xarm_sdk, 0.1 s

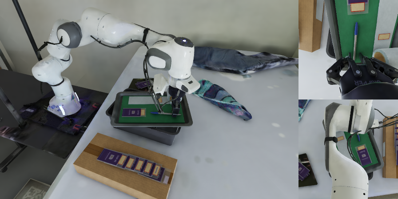R 725 -64 141, -2 0 -100, -25 97 1, 35. Camera 805 -671 714, -25 73 -64, 95 32 0
arm.set_servo_cartesian([724.6, -64.1, 141.3, 179.7, -1.0, -165.8])
arm.set_gripper_position(338)

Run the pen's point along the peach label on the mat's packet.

arm.set_servo_cartesian([727.1, -64.2, 148.4, 179.8, -0.3, -166.1])
arm.set_gripper_position(332)
